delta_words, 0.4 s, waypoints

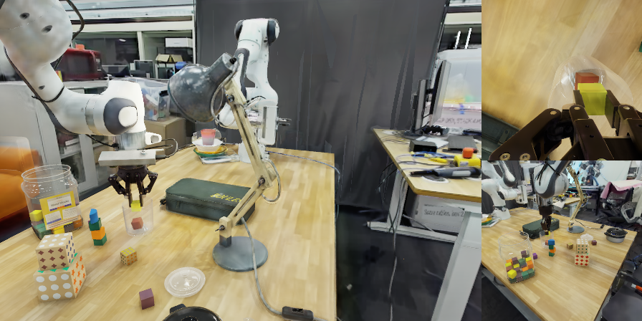R -304 378 757, 0 100 -1, -98 -1 -18, 25. Camera 479, 0 31 95, 100 -2 0

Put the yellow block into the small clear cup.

R down 19 away 7 tipaway 1 close 25
